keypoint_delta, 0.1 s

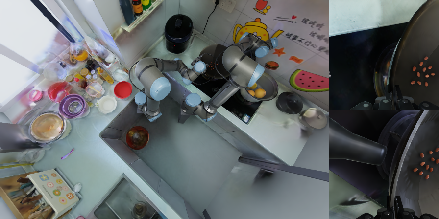R 616 1032 770, -57 80 18, -82 -53 -23, 6. L 327 1026 644, 32 83 46, 73 -53 44, 6. Camera 1161, -2 97 26, 100 2 0

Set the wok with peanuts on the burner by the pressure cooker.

R499502502496499492506505495 L499499503499505491509498497
